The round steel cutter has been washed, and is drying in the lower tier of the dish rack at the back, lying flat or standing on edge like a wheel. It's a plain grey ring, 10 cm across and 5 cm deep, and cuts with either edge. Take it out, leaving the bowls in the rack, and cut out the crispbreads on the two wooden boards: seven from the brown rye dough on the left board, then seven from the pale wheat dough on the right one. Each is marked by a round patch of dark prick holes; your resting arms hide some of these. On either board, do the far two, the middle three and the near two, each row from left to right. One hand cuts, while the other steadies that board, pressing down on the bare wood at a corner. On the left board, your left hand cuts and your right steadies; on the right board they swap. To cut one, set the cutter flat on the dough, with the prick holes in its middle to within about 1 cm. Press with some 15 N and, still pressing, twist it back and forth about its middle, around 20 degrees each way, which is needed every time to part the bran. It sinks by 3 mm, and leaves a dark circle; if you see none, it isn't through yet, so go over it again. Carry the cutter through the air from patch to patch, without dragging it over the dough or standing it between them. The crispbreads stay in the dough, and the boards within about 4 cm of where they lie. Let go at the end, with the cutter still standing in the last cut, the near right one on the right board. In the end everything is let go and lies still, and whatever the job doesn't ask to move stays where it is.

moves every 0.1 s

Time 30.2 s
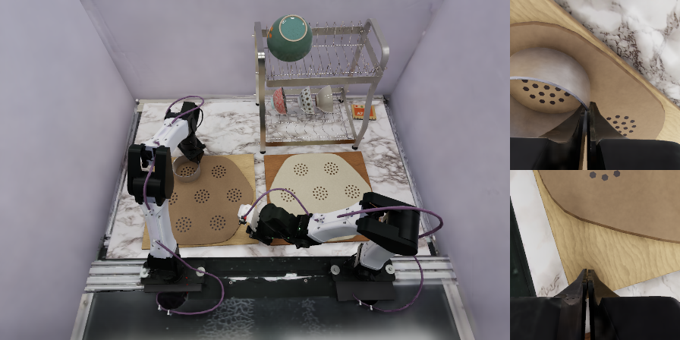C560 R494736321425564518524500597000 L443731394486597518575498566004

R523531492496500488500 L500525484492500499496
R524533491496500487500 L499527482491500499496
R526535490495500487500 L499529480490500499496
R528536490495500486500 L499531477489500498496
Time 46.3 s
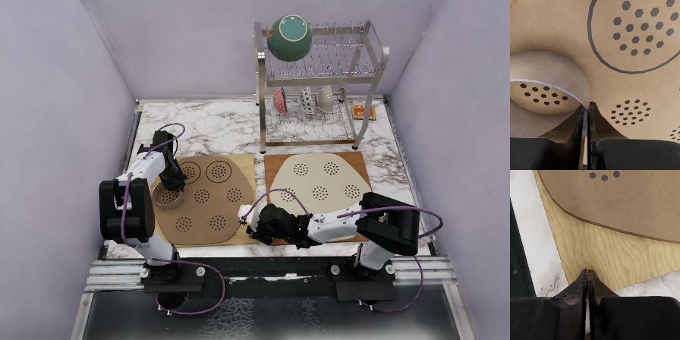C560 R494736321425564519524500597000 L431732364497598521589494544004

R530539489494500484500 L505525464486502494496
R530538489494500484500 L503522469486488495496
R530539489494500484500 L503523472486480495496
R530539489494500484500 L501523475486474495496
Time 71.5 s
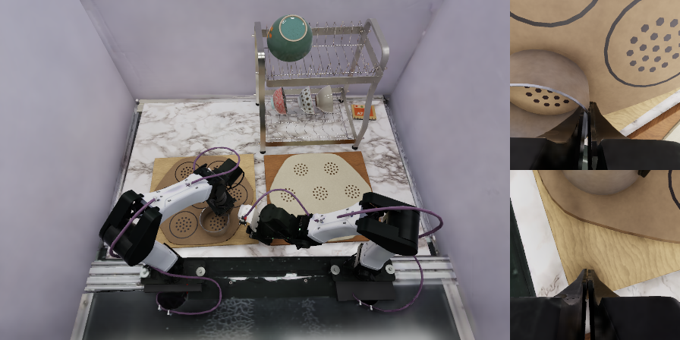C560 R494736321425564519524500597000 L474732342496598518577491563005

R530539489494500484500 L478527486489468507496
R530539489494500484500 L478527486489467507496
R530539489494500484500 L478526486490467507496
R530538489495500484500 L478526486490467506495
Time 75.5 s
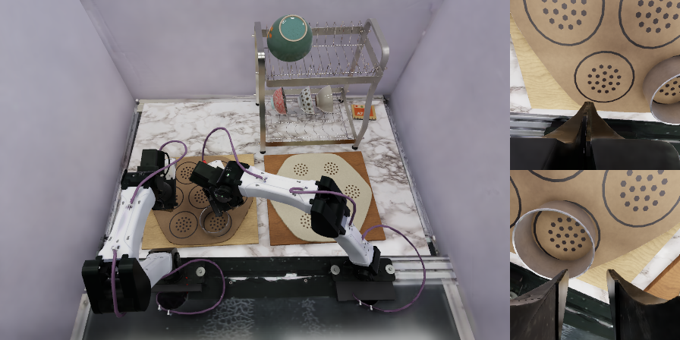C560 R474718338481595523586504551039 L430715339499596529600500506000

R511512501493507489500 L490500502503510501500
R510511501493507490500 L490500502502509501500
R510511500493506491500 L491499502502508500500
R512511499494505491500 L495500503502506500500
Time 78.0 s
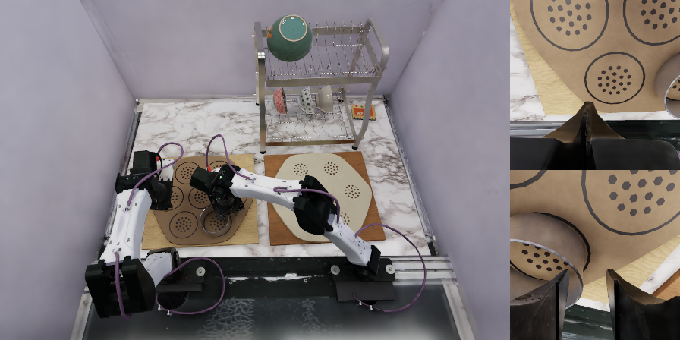C560 R477731338493598517590499543036 L427715340501595532600500496000

R495507499501500501490
R496507498500499500495
R497507498500499500493
R497507498
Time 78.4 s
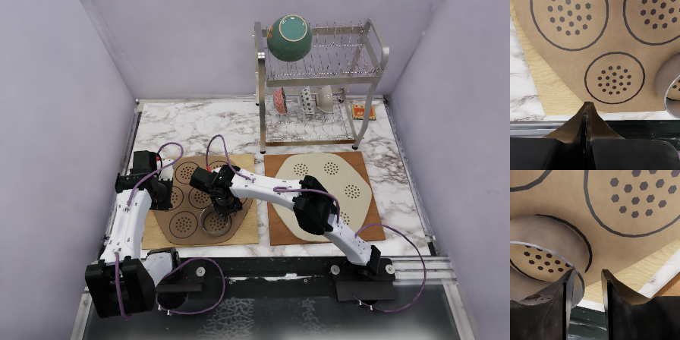C560 R476731339492598517590499543027 L427715340501595532600500496000

R497506498500499500493
R498506498
R499505498500499500493
R500503498
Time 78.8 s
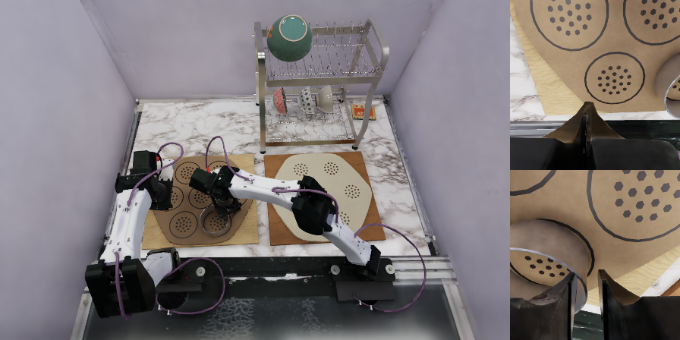C560 R475733339492598517590499543020 L427715340501595532600500496000

R500501498500500500493
hold
R499497500500500500483
R499497501500500500485
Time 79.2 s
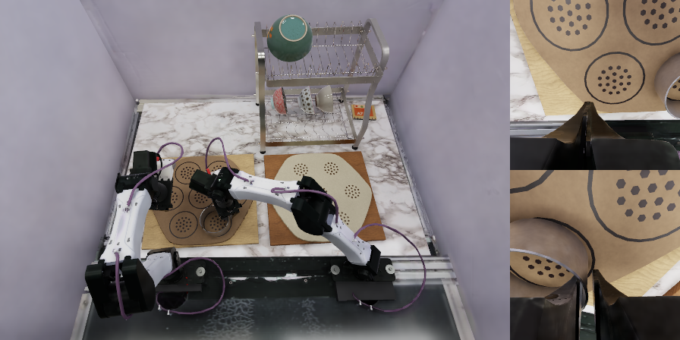C560 R476734338493598517590499544007 L427715340501595532600500496000

R500497501500500500491
R500496501
R502482502
R504467504
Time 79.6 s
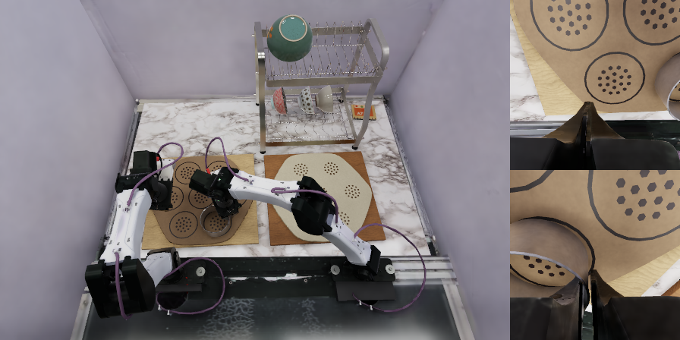C560 R475732338493598517590499544005 L427715340501595532600500496000

R506454505
R507463504
R522474510 L510501506502505500500
R536484517 L521503512504510500500
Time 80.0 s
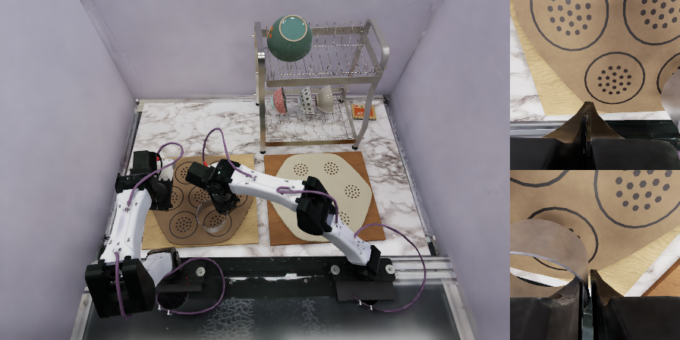C560 R476725339492598517590499544005 L428715340502595532600500494000

R546484524 L530504517506515499500
R535477523 L525503516506512499500
R529470526503499506496 L524502518507510499500
R526471525504498507496 L527502519508511498500
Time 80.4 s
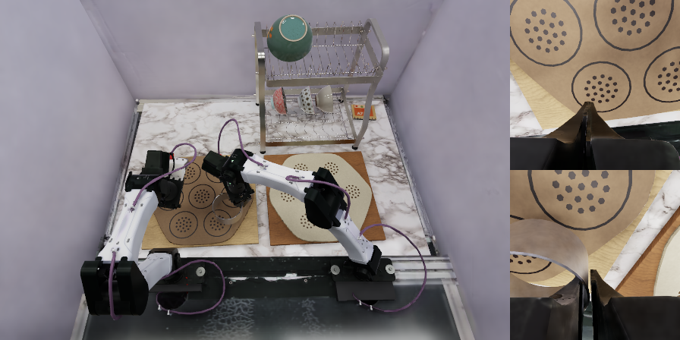C560 R488724346497599515591496542005 L435717343507593536598500481000

R534477524503497506496 L535504520509514498500
R526480520502497505496 L528503517507511498500
R528482525503498505496 L529502516508511497500
R528482526503498506496 L531501516508511497500
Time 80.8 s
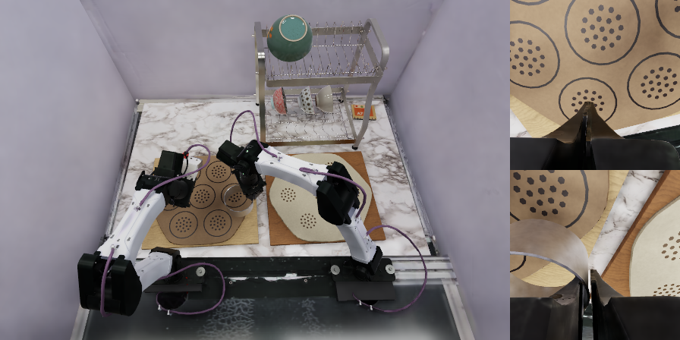C560 R497722352497599515591496542005 L444718346513591539595501468000

R534482526503497505496 L539501516509514496500
R526481520503497505496 L533501513507511496500
R527480524504498506496 L533500512508511496500
R529481525504497505496 L536500510508512495500
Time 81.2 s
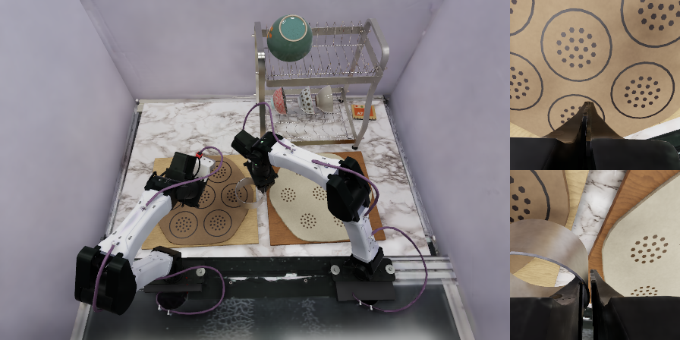C560 R507721359496599515591497542005 L453719348520589542590501456000

R535483525503497504496 L544500509509515494500
R527483520503497504496 L536499508507512495500
R529483522503498505496 L537499506507511494500
R530483522503497505496 L539498503507512494500
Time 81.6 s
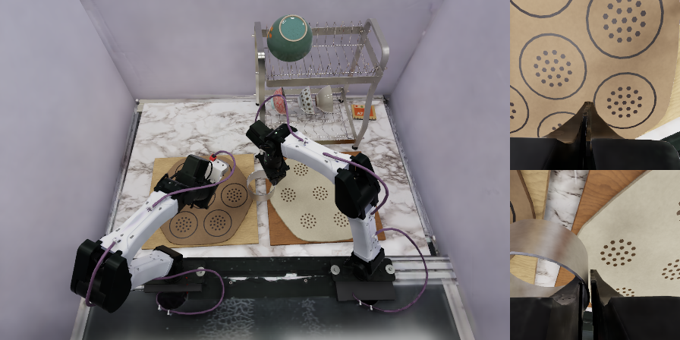C560 R516720365496599515591497541005 L462720349528586544583501444000

R535483525503497504496 L547499500508515493500
R528484520503497504496 L538498501506512494500
R530484522504497504496 L538498500506511493500
R531484521504497504496 L540497497506512492500
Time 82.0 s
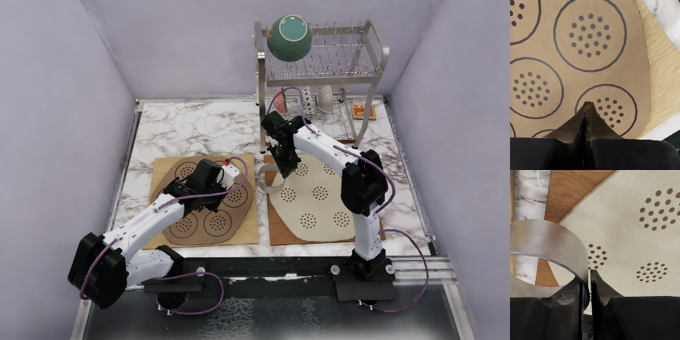C560 R526719372496599514591498541005 L472720347536583543575501434000

R536483523504496504496 L548497493507515491500
R528483519504497504496 L540497494506512492500
R531483521504497503496 L540495492505512492500
R531483521504497503496 L541495489505512491500
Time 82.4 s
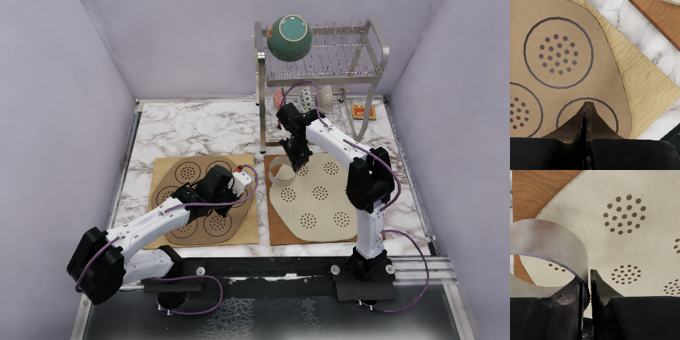C560 R536719378495599514591498541005 L482721344545579541566501425000

R534482524504496503496 L547495484506515490500
R527482520504497503496 L539496487505512492500
R530482523504497503496 L538495485504512491500
R531485521502497503496 L540493483504513490500
